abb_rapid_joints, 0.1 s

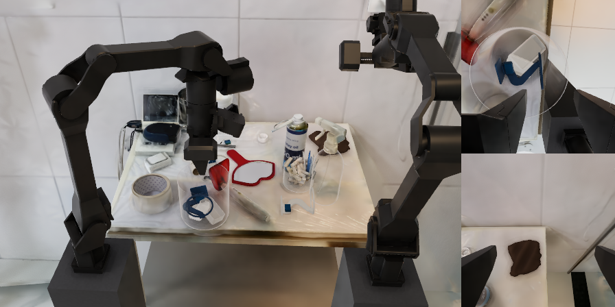R joints 0 71 75 -44 -1 -1, 359 -299 292, 77 1 -63, 1 -100 0, 86. L joints -56 91 83 -86 6 30, 128 77 168, -13 1 -99, -99 -8 13, 42. Camera -610 -26 741, 80 5 -59, 6 -100 0
T_ROB_R: MoveAbsJ [-0.4,70.6,74.8,-43.5,-1.0,-0.6], vmax, fine, tool0;
T_ROB_R: g_MoveTo 86.0;
T_ROB_L: MoveAbsJ [-55.9,91.3,83.0,-86.4,6.3,29.9], vmax, fine, tool0;
T_ROB_L: g_MoveTo 41.5;

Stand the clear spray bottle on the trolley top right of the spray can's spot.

T_ROB_L: MoveAbsJ [-55.9,91.4,84.1,-87.3,6.3,29.8], vmax, fine, tool0;
T_ROB_L: g_MoveTo 40.3;
